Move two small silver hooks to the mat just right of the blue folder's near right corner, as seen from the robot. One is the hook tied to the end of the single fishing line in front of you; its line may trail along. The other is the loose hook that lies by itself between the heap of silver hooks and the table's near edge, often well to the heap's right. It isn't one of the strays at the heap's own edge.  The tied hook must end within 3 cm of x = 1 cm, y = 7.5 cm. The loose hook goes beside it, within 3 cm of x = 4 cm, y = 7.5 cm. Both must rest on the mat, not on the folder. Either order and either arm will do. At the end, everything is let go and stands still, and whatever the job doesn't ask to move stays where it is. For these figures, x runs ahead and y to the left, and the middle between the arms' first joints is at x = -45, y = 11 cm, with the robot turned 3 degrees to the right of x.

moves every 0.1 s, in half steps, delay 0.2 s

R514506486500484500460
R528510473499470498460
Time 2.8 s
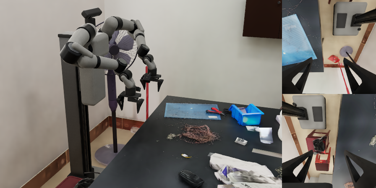C520 R486676666496600503594504467089e421587630 L517674748497600500406498535089e489586818

R534512460497468499460
R532512465498466501466
R534514464497466499482
R540510464497466497495e518498502
R536512466497466499500e520502501
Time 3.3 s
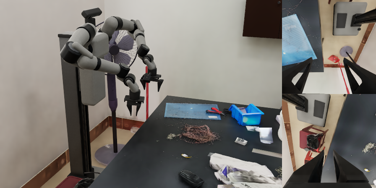C520 R493679659496600502600504497020e422586630 L517674748497600500406498535089e489586818

R538510465497466499500
R535514468500466500500
R536516466500466500500
R533518469500466500500
R534518471499466498500
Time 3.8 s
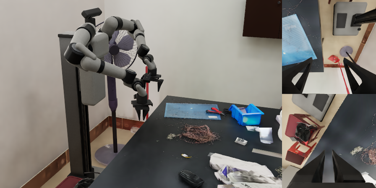C520 R503683650497600500596502529020e427589630 L517674748497600500406498535089e489586818

R536520470499466498500
R537520472500466500500
R537520472502466499500
R540520475501464497500
R538524476501466497500
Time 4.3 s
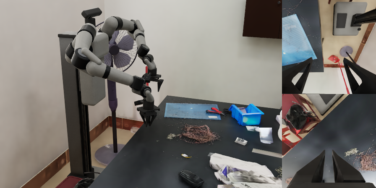C520 R511687641497600499581503558020e434595631 L517674748497600500406498535089e489586818

R533522484503472497500
R526518490503480497500
R521516493502484499500
R519514495502488499500
R516514498503490497500
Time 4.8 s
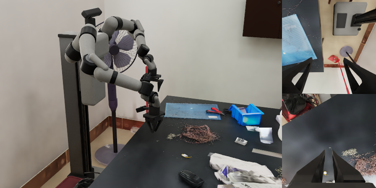C520 R518691635498600498565502576020e443602634 L517674748497600500406498535089e489586818

R513512500503492497500
R509510497502494499500
R510508498502494499500
R511508500
R511508500501496497500
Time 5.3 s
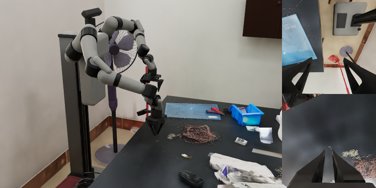C520 R520694634498600499559502581020e447605636 L517674748497600500406498535089e489586818

R508508499501494497500
R507504502
R505502502
R505502502
R504502501
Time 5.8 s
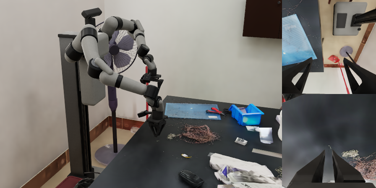C520 R521695633499600499556501583020e449607637 L517674748497600500406498535089e489586818

hold
hold
hold
hold
R504512499
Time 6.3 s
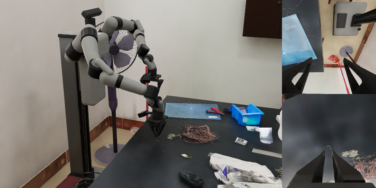C520 R521695633500600499557501582020e449607637 L517674748497600500406498535089e489586818

R506522498
R503524501
R502520506
R503514503
R503510501
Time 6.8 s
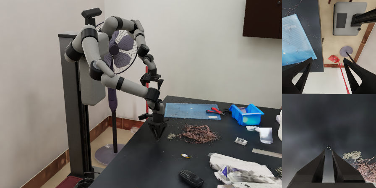C520 R522699633500600499557501582020e451609638 L517674748497600500406498535089e489586818

R500510500
R500508500
R501506502
R501506502
R501506502
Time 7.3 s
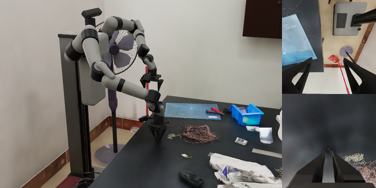C520 R523702633500600499557501582020e452611639 L517674748497600500406498535089e489586818

R498508501
R498504501
R499504503
R499504503
R499504503
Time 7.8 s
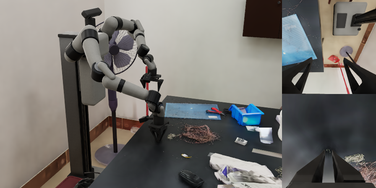C520 R523702633500600499557500582020e452612640 L517674748497600500406498535089e489586818

R499504503
R498504501
R496504501
R497504503
R499502503
hold
R498502501
R498502501
hold
R499504503
R498506501
R498506501
R499506503
R500504500500500500495
R501504502500500500495
R501504502501502502495
R499504503501502502495
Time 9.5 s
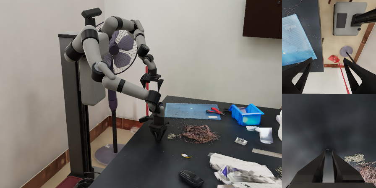C520 R523702632500600499556500583016e452612640 L517674748497600500406498535089e489586818

R499504503500500500495
R499504504500500500495
R499506503500500500495
R499504503500500500495
R498504505500500500495
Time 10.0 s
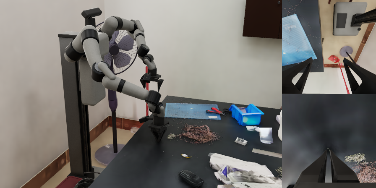C520 R523702632500600500557500582006e452612640 L517674748497600500406498535089e489586818

R499504504
R499504504
R499504504
R499494504501500502509
R499482504
R499466504
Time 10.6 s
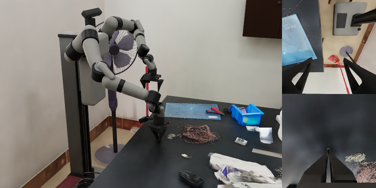C520 R523702632500600500557500582005e452611639 L517674748497600500406498535089e489586818

R502452495
R507458483
R506474481495500498500
R502488489
R501490491
